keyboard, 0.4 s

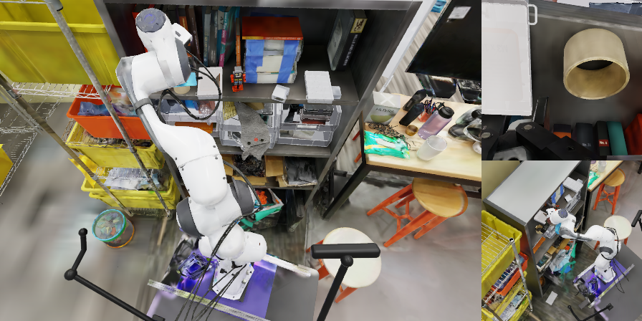R -235 620 775, -6 87 49, -99 0 -13, 89. Camera 1232, 0 84 54, 100 0 0

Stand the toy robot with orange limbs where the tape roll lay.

> d116 r17 w2 e2
